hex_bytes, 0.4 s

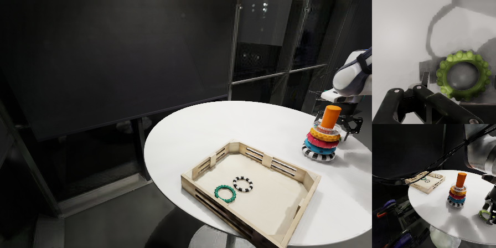R 609 435 654, 0 100 0, 79 0 -62, 85. Camera 444, -2 47 88, 100 4 0

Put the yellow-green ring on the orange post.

8018007FE8038028087E2
